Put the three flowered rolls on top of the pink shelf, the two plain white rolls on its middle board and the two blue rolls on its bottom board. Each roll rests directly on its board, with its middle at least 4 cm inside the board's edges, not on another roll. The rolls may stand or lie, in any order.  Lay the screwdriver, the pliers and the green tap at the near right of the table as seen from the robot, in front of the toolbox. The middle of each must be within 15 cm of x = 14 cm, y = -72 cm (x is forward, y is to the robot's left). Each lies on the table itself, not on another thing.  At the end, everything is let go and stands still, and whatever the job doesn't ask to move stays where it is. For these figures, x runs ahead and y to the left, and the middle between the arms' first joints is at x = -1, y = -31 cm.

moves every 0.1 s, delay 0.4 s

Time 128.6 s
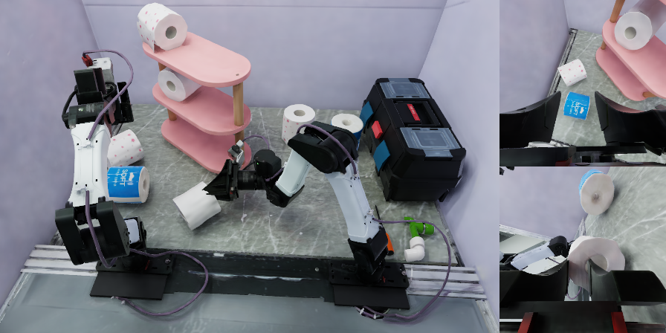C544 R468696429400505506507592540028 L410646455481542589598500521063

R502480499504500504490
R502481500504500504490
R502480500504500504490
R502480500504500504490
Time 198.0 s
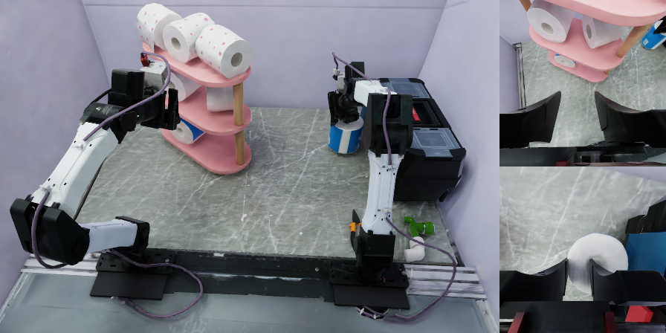C544 R577696510490576564599499516034 L448646454528542586595501469063

R500491504503500500490
R500491504503500500490
R500493502
R500495501
R500495501
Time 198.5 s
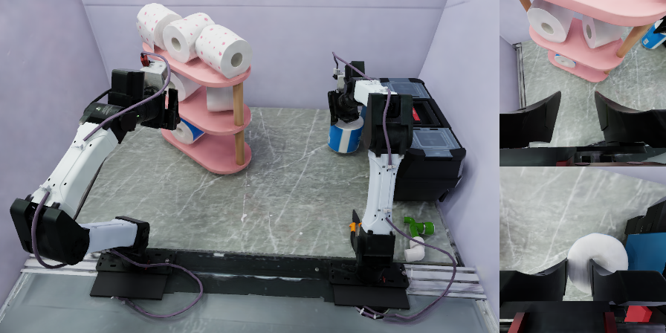C544 R577696510490576564599499516034 L448646454528542586595501469063

R500495500
R500496500
R500496500
R500496500
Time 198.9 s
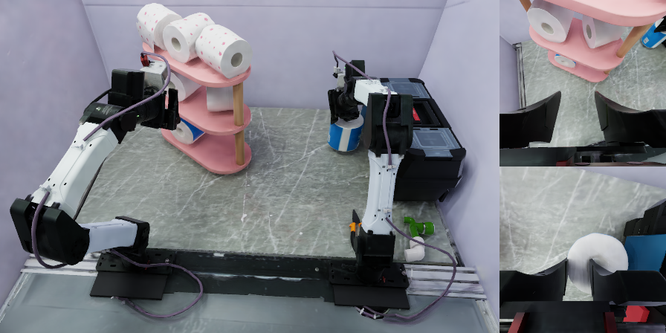C544 R577695511490575565599499516034 L448646454528542586595501469063

R500497500
R500497500
R500499499
hold
hold
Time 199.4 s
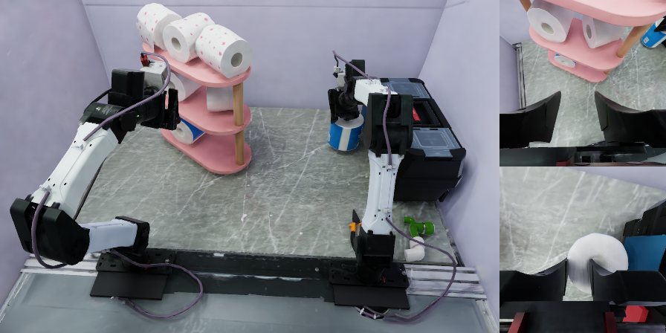C544 R577694511490575566599499516034 L448646454528542586595501469063

hold
R500502499
R500502499
R500502499
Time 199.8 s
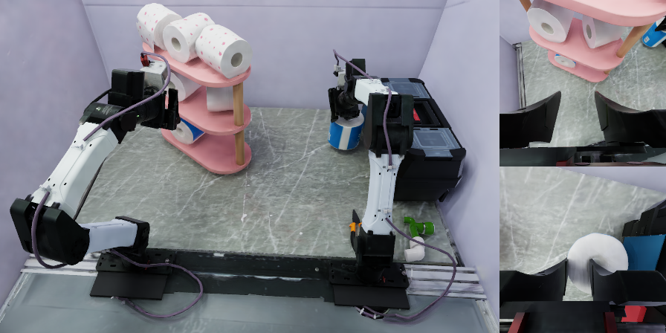C544 R577693511490574567599499516034 L448646454528542586595501469063

R500502499
R500502499
R495492501501500504490
R490483502503501508490
R476463504509502520490
R463444507515502530490
R446435510519501543490
R434437511519499551490
R425454514513495556490
R419468517507491558490
R416484521501486558490
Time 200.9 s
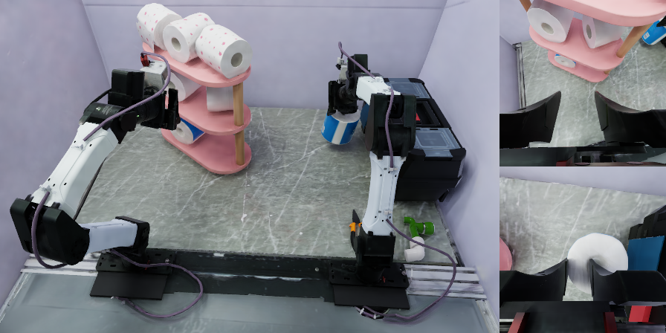C544 R572684512481566573598513514034 L448646454528542586595501469063

R417497526497483557490
R425519528492482552490
R433529527489481547490
R443526524491482541490
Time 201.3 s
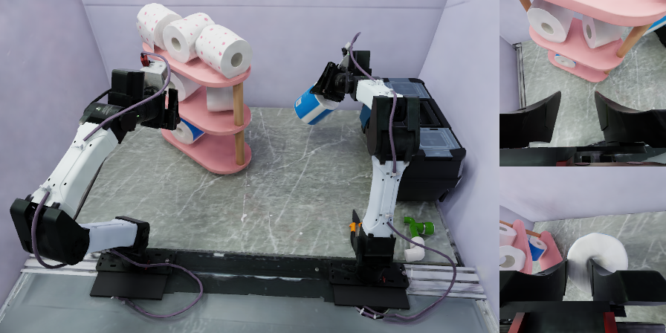C544 R553666516455536582581555521034 L448646454528542586595501469063

R451517521494483536490
R461517515496484531490
R467523510497486527490
R476529505496489519490
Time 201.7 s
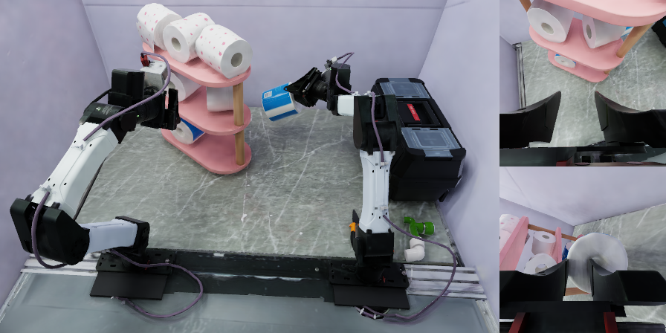C544 R532673524432515572543587523033 L448646454528542586595501469063

R482533502495492512490
R488524500496495507490
R492513500498497504490
R495508500499499503490
